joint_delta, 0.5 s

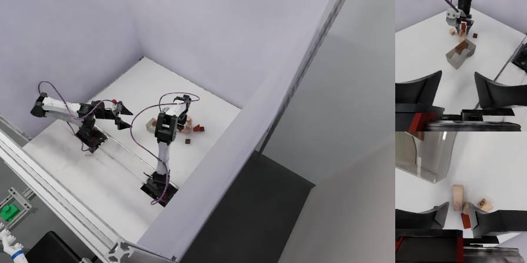R joints 21 123 97 -66 -20 -95, 370 -140 55, -15 30 -94, 90 43 -1, 53. L joints -55 36 14 6 -7 -2, 180 89 156, 65 -71 -26, -73 -68 1, 90. Camera -210 -711 1301, 42 31 -85, 59 -81 0

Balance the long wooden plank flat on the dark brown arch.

R500491470522500505493 L500500500500500500501
